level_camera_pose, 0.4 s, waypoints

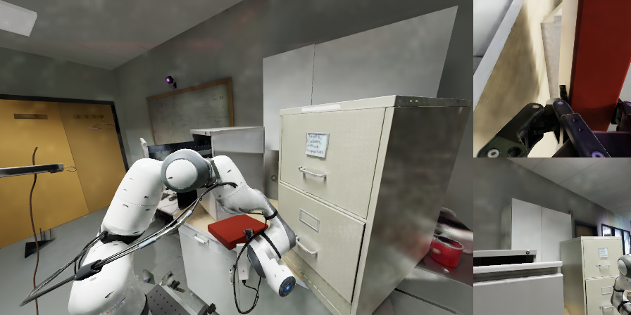R 17 588 677, -34 23 91, -2 -97 24, 41. Camera 730, -1 23 97, 100 5 0
R504647419466523591498403524041

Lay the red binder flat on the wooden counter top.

R501663422478503597500400503001
